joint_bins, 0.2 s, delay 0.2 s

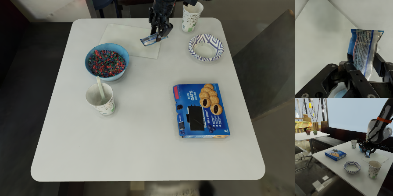R joints 19 26 -28 -141 13 172 47, 487 -144 76, 9 -19 -98, 92 39 1, 39. Camera 1027 -247 580, -45 5 -89, 13 99 0

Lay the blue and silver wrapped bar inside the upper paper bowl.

137 127 128 127 124 128 129 84
